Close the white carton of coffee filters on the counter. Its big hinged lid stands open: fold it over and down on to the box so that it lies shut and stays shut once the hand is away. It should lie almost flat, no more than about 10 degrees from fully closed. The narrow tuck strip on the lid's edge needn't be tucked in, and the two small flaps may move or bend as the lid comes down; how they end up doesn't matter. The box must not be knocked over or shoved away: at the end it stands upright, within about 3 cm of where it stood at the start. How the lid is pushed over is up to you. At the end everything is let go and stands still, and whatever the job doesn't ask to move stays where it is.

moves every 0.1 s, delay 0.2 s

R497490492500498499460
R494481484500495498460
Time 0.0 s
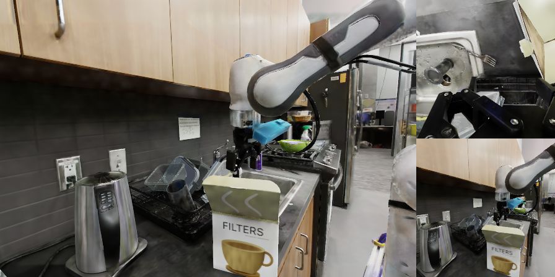C507 R529549387505597523428519434088e622453307

R489467468501492497460
R487455456501489495460
R485449446501487495460
R484449440500487495460
R486457443500488495460
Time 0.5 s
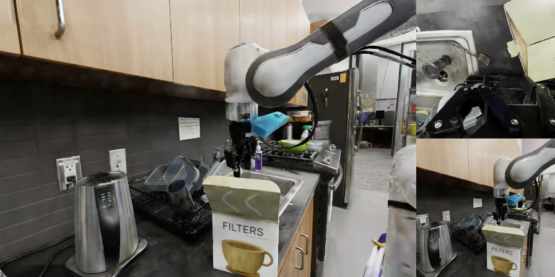C507 R525542379506597524433522429049e624454306

R487465448499489495467
R489472454499491496477
R489477455498491496487
R488480454498491495500
R488482454499491495500
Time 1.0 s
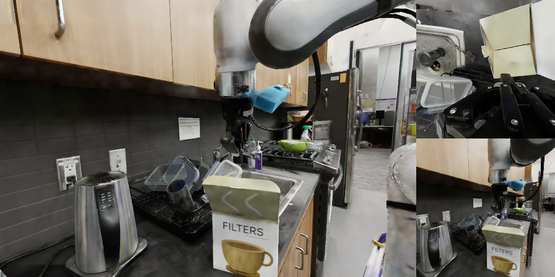C507 R519529360507596527445526421002e628456304

R486486452499491495500
R485490451498492495500
R485493451498493495500
R485501452498493495500
R484508452498493494500
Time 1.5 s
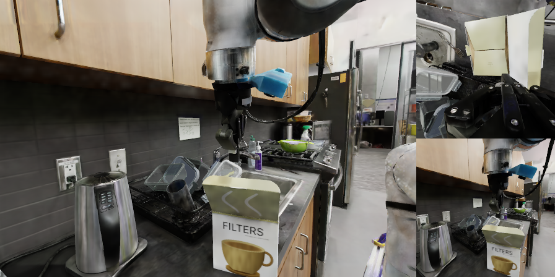C507 R514525344507595529457529415000e628455305

R486513455498494494500
R489520464498496495500
R492522473498497496500
R493522481498498497500
R493520486
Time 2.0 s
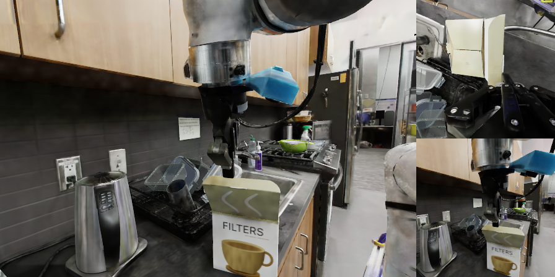C507 R509530329509595531467532411000e623454307

R495516490
R497514493
R499512495
R500511496
R500511497
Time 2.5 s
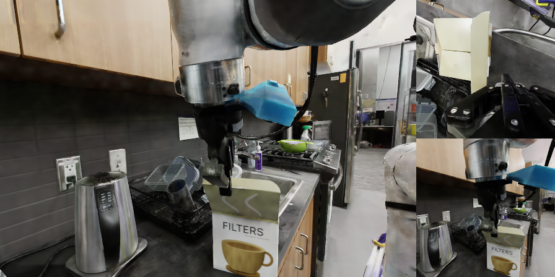C507 R507536326511595529470531410000e619453308

R500511497
R500511497
R500509497
R500506497
R500503497
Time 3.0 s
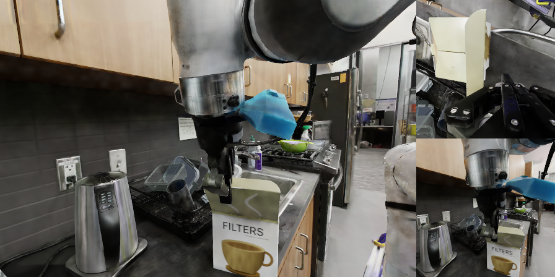C507 R507540326511595529470531410000e618452309

R500501497
R499501497
R500501497
R500501498
hold
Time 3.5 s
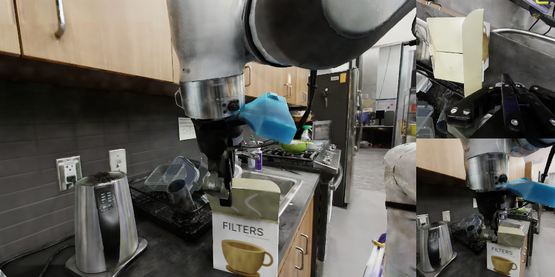C507 R507541325511595529469531410000e618452309

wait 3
R504501512
R508502523
R513500537
R517497547
R517495545
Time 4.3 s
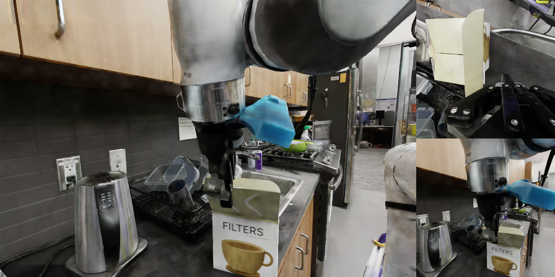C507 R508542327511595529468531411000e619452309

R518491547502497501500
R519488549503496500500
R518488548503496500500
R519494550503496500500
R519500552503497500500
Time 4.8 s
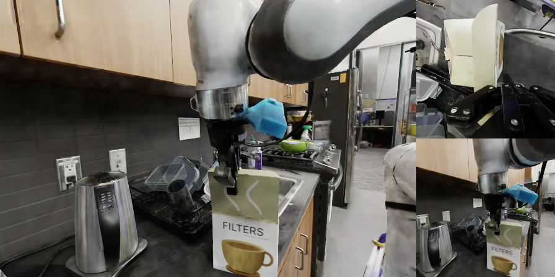C507 R513541341511596526466529410000e622453309

R518503547503497500500
R518512546503497499500
R517517542503496499500
R516519539503496499500
R512513530503496499500
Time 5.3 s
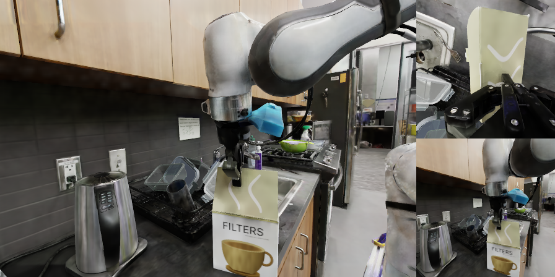C507 R517543355510596526466528410000e624454308

R510512524503496499500
R507512520503496499500
R507512518503497499500
R506512518502497499500
R505510517502497498500
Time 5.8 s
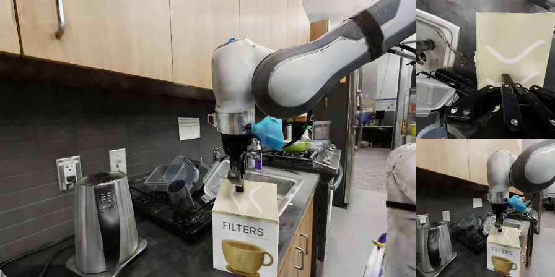C507 R520550362510596527466529410000e624453308

R504509516502497498500
R503508515502497498500
R503508514502497498500
R503508514502497498500
R503506513502497498500
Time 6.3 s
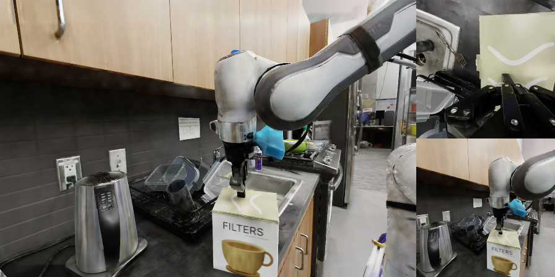C507 R522555364510596527466529410000e623453309

R502503512502497499500
R502500511502497499500
R502501511502497498500
R503501511502497498500
R503501511502497498500
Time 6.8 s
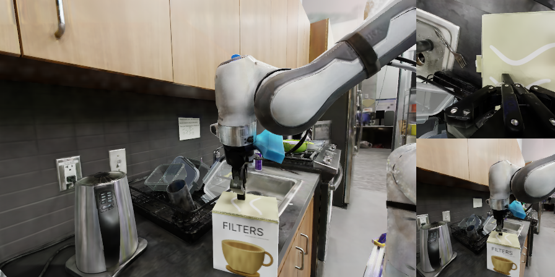C507 R522557365510596528467529410000e622453309

R502501509501498498500
R502501507
R501501504
hold
hold
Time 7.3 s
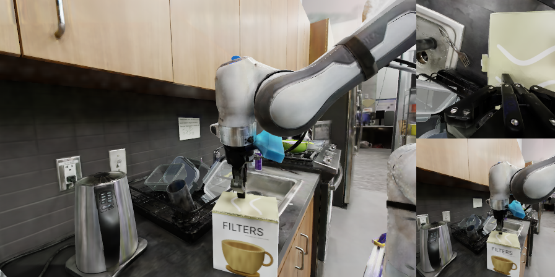C507 R522556367510595529469531410000e622453309

hold
hold
R499486497500500500540
R498471495500500500540
R497452491499500500540
R497436488499500500540
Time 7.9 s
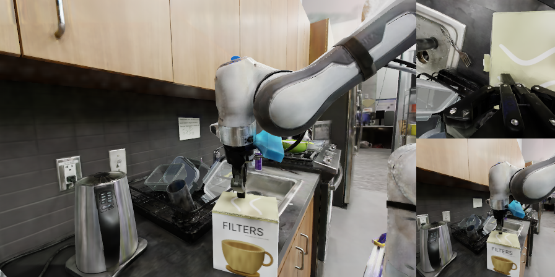C507 R522556368510595530469532410008e622453309

R497434486499500501540
R498440484499500502540
R500459484499500502540
R502475484498500502537
R502485485497500502527
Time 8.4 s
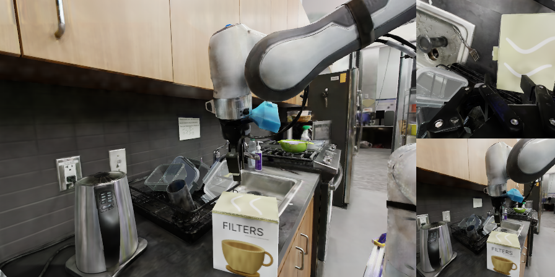C507 R521539368512594531470533411056e624454308

R502489485497500502517
R502490485497500502508
R502490485497500502500
R502490487
R502492491
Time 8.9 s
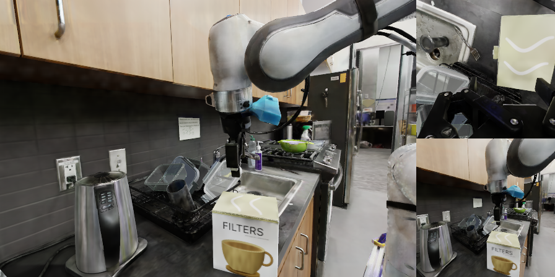C507 R521537367512594531469533411088e625454307

R501495495
R501499499
hold
R500503502
R500503501
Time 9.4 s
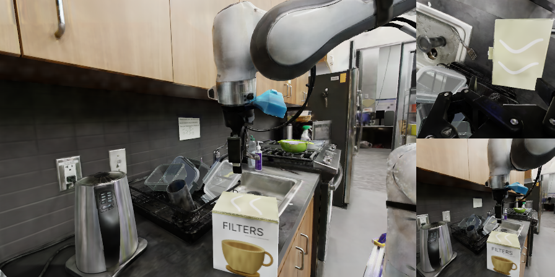C507 R521534364510595529469531410088e628455306

R500503501
R500503501
R499503501
R499503501
R499502501
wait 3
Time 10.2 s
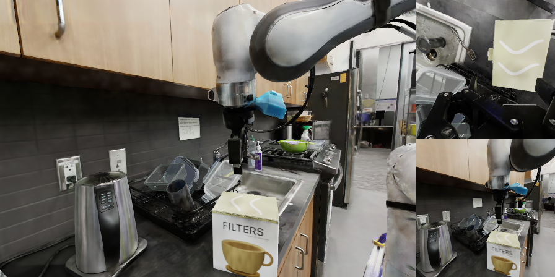C507 R521534364510595529469531410088e627455306

hold
hold
hold
hold
hold
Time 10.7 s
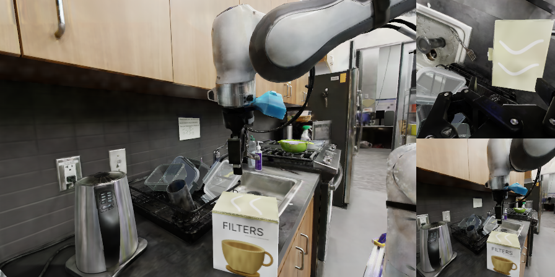C507 R521535364511595529469531410088e627455306

hold
hold
hold
hold
hold
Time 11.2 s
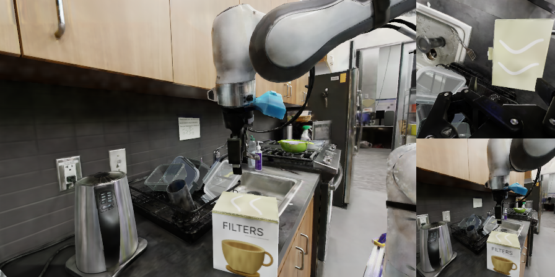C507 R521534364510595529469531410088e627455306

hold
hold
hold
hold
hold
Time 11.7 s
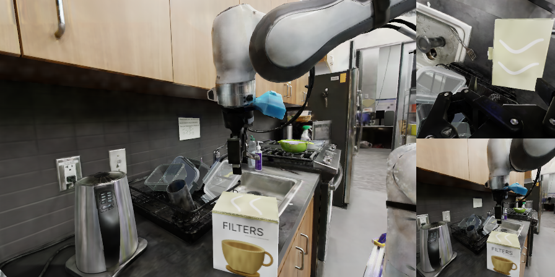C507 R521534364510595529469531410088e627455306

done
